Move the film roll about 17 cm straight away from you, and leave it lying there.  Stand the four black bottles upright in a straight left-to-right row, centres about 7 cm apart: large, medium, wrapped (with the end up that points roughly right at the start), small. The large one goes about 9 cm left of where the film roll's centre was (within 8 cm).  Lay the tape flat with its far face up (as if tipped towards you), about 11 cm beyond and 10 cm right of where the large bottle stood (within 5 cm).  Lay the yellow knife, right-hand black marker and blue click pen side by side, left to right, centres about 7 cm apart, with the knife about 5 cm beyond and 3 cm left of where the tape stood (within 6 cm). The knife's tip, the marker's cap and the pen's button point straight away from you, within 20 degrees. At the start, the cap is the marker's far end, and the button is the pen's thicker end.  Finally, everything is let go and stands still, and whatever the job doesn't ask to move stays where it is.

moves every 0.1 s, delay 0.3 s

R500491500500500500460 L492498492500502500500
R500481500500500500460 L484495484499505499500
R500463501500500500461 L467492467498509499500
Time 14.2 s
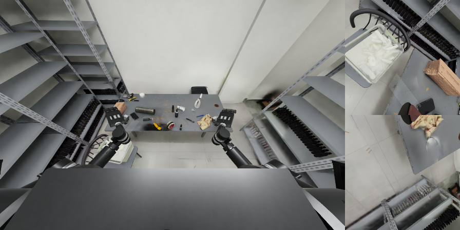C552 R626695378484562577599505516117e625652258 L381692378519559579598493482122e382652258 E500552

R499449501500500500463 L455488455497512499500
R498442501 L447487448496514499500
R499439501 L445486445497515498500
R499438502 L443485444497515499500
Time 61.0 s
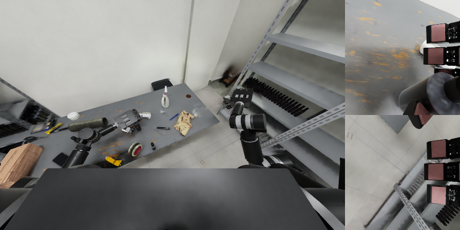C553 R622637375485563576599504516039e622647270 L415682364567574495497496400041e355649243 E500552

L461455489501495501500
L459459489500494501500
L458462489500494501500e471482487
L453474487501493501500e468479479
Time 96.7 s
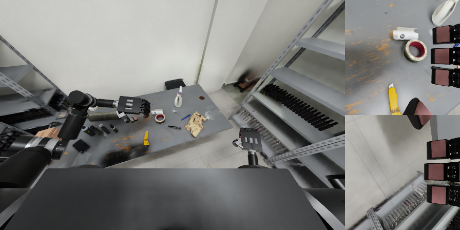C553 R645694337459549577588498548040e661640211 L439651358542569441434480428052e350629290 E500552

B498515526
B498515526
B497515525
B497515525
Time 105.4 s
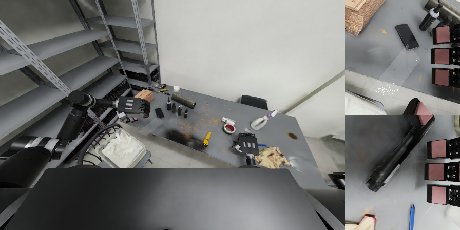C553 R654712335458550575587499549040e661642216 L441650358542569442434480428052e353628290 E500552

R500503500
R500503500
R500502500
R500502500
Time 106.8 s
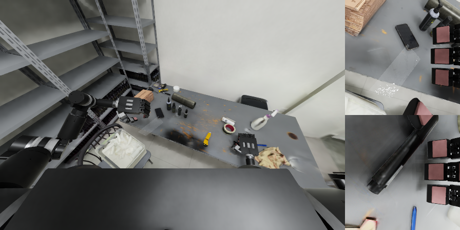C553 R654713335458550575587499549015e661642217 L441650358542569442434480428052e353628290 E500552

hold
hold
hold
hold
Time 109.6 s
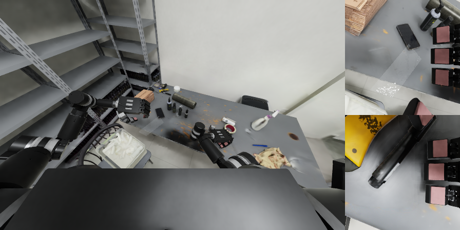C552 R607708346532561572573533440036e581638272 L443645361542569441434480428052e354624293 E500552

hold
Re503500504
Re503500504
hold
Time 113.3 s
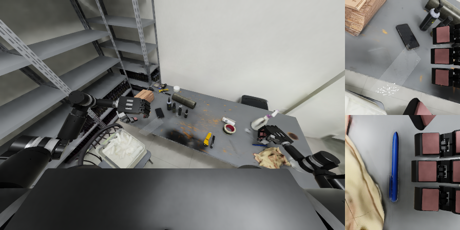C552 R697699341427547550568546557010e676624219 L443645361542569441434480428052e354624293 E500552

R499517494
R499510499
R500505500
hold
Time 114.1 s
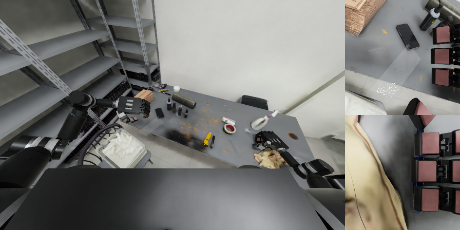C552 R696709336427546550568546557010e670630220 L443645361542569441434480428052e354624293 E500552

R500502500
R500503500
R500503500
R500502500
R500502500
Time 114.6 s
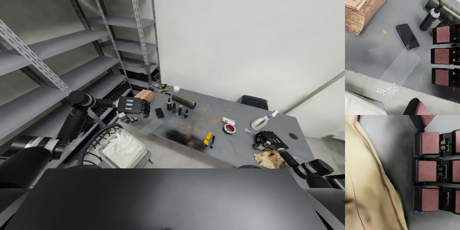C552 R696710336427546550568546557010e670630221 L443645361542569441434480428052e354624293 E500552

R500503500501501500500
R500503500
R500500500
R500500500
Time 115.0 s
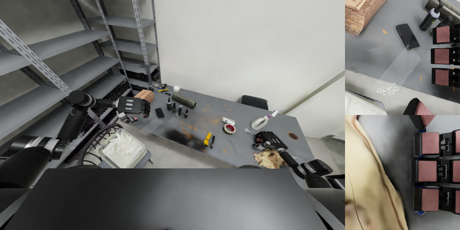C552 R696711336427546550568546557010e669630221 L443645361542569441434480428052e354624293 E500552

hold
hold
hold
hold
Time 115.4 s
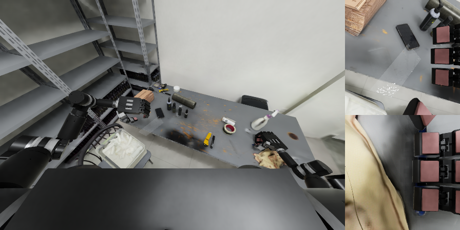C552 R696711336427546551569546557010e669631222 L443645361542569441434480428052e354624293 E500552

R499501500
R498502500500499500500
R493502499499496500500
R489502498499495500500
R485501497500493500500
R482501496500492500500
R482501496500492500500
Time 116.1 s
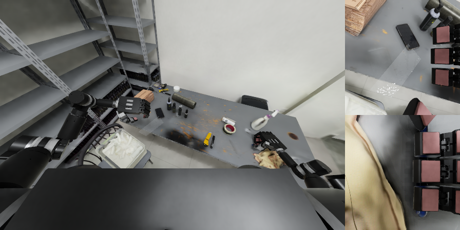C552 R694712336425546548566546559010e669631222 L443645361542569441434480428052e354624293 E500552

R481501496500491500500
R482501496500492500500
R482500496500492500500
R481500496500491500500
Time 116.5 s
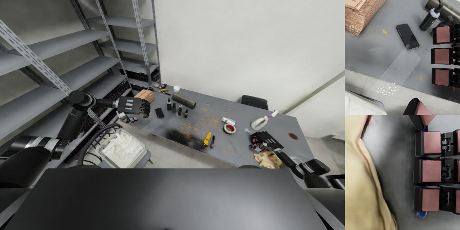C552 R685712334419546537557546568010e670630222 L443645361542569441434480428052e354624293 E500552

R481501496500492500500
R481501496500492500500
R481501495500492500500
R482501495500492500500
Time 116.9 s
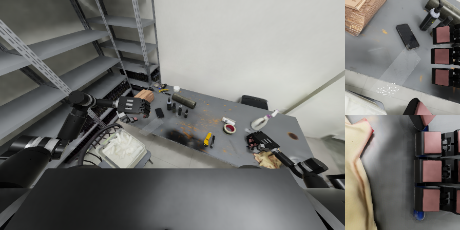C552 R677712332415546527549546574010e670630223 L443645361542569441434480428052e354624293 E500552

R481500495499492500500
R482500496499492499500
R482501496500492499500
R481501496500492500500
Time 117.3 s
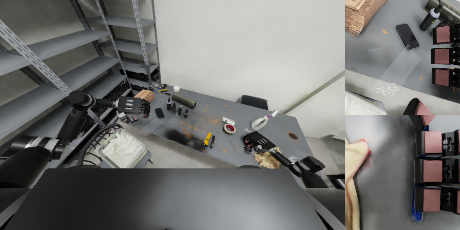C552 R670712331413546518540546579010e670630224 L443645361542569441434480428052e354624293 E500552

R481500496500492500500
R481500496500493500500
R481501496500493500500
R481501496500492500500
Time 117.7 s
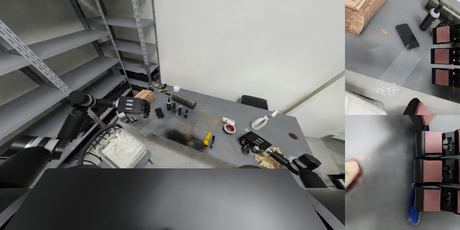C552 R661712328412546506529546584010e671631225 L443645361542569441434480428052e354624293 E500552

R481500496500492500500
R481500496500493500500
R481501496500493500500
R480501496500493500500
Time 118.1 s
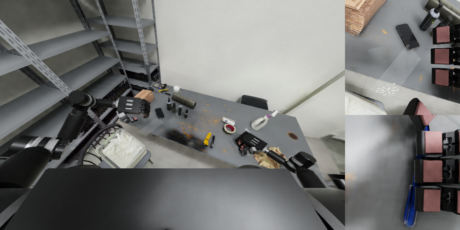C552 R653713327411546495520546586010e670631226 L443645361542569441434480428052e354624293 E500552

R480500497500493500500
R481500497500492500500
R481500497500492500500
R481500498500493500500
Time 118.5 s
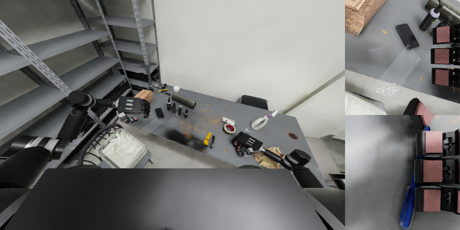C552 R645713325412546487512546588010e670632228 L443645361542569441434480428052e354624293 E500552

R480501498500494500500
R480501498500493500500
R480500497500493500500
R481500498501494500500
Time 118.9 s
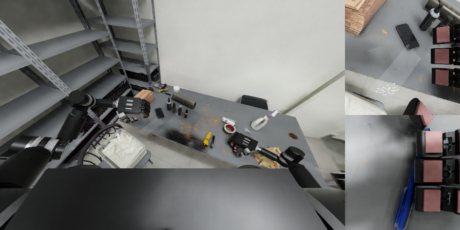C552 R637713324414546478502546589010e669633230 L443645361542569441434480428052e354624293 E500552

R480501499501493500500
R480500499500493500500
R481500500500494500500
R480501500500494500500
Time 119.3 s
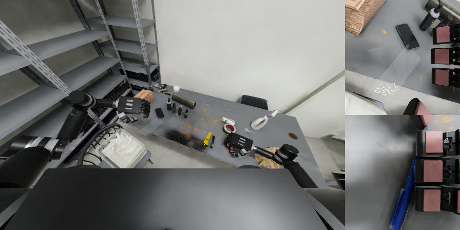C552 R628713323417546468492546588010e667634233 L443645361542569441434480428052e354624293 E500552

R480500500500494500500
R480500501500494500500
R480500501500494500500
R480500502500494500500
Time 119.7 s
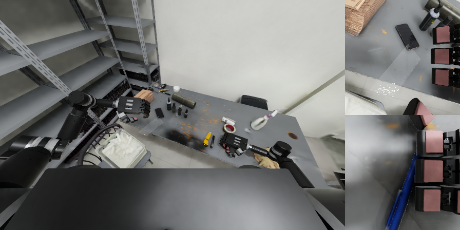C552 R621713323420546462485546587010e666636236 L443645361542569441434480428052e354624293 E500552

R480500502500494500500
R481500502500494500500
R482500502500495500500
R487500502500496500500
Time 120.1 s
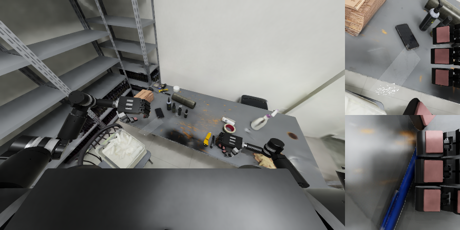C552 R611713323424546454476546585010e663638241 L443645361542569441434480428052e354624293 E500552

R491501502
R496501501
hold
hold
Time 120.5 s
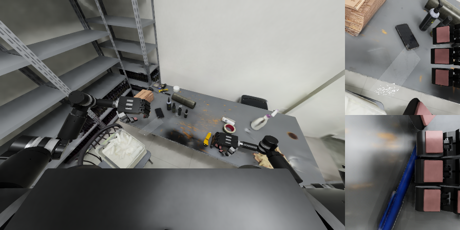C552 R606713324427546450471546584010e661639244 L443645361542569441434480428052e354624293 E500552

hold
R500494500
R500489500
R498476501
R496465502
R495459503
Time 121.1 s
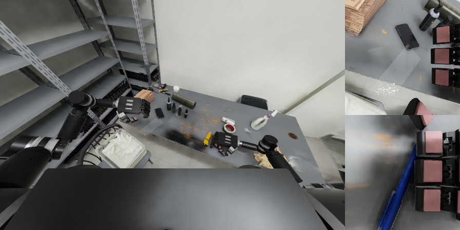C552 R605712324427546449471547584010e662638243 L443645361542569441434480428052e354624293 E500552

R494456503
R495467502
R497478502
R499489501
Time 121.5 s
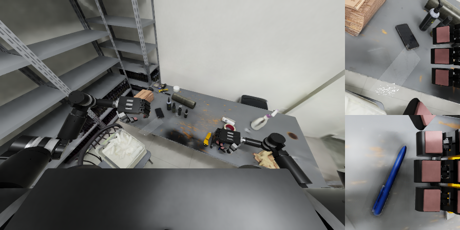C552 R602694325427545449471547583010e667635240 L443645361542569441434479428052e354624293 E500552

R500498501
hold
hold
R504507501500504500500
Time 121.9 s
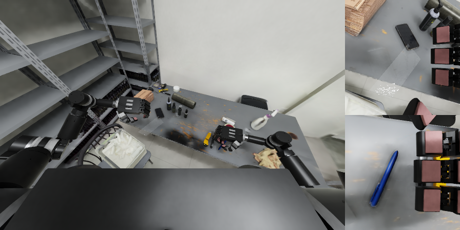C552 R602688325427546449471547584010e670633239 L443645361542569441434479428052e354624293 E500552

R507514503500509500500
R513526504500517500500
R518537506500524500500
R515537502499520501500
R511533501499515501500
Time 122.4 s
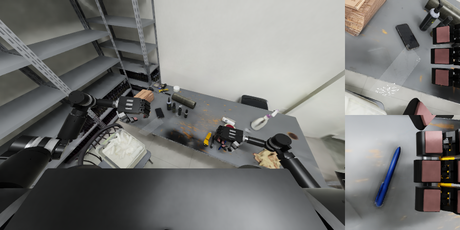C552 R604693327422547458481546587010e669634235 L443645361542569441434479428052e354624293 E500552

R505522501500509501500
R500513499500503501500
R500505500
hold
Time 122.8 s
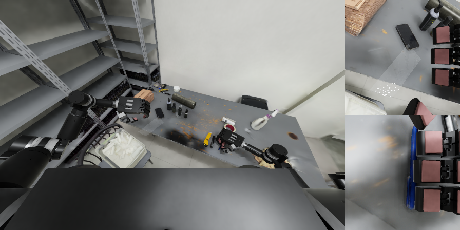C552 R610707329414546480504546589010e663637225 L443645361542569441434480428052e354624293 E500552

hold
hold
R500501500
R500502500
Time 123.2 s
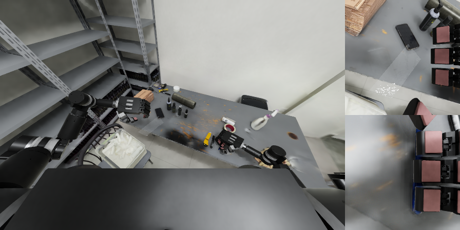C552 R610709329413546481505546589010e661638225 L443645361542569441434480428052e354624293 E500552

R500502500
R500502500
R500503500
R500503500
R500502500
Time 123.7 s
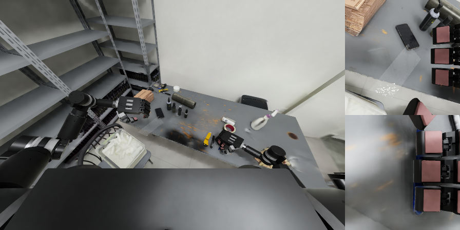C552 R610710329413546481505546589010e661638225 L443645361542569441434480428052e354624293 E500552

R500502500
R500503500
R500503500
R500502500
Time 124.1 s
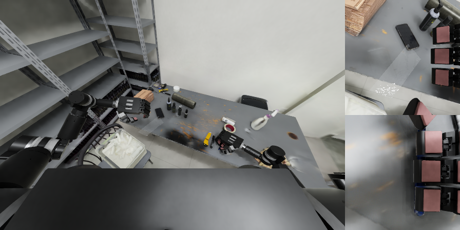C552 R610711329413546481505546589010e661638225 L443645361542569441434480428052e354624293 E500552

R500502500
R500503500
R500500500
R500500500
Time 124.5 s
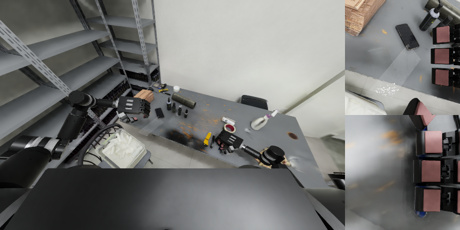C552 R610712329413546481505546589010e660638226 L443645361542569441434480428052e354624293 E500552

hold
hold
R500501500
R499502499
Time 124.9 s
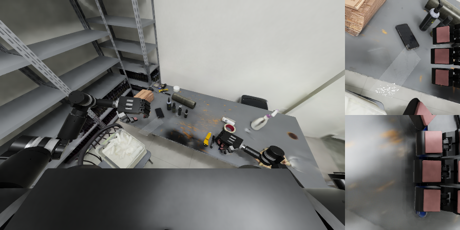C552 R610712329413546481505546589010e660639226 L443645361542569441434480428052e354624293 E500552

R498502498500496500500
R497502497499493500500
R497502497499491499500
R497502495500490499500
R497501495500489500500
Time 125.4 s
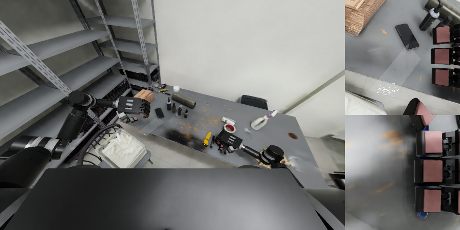C552 R610713328414546477500546589010e660639228 L443645361542569441434480428052e354624293 E500552

R496500495500488500500
R497501496500489500500
R497501497500490500500
R498501498500493500500
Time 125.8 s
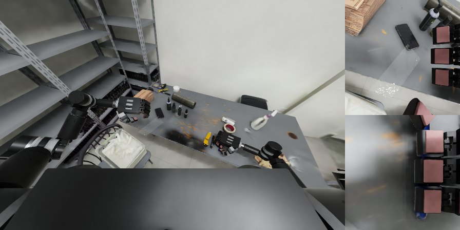C552 R608713325420546462485546587010e662639235 L443645361542569441434480428052e354624293 E500552

R499500499500495500500
hold
hold
hold
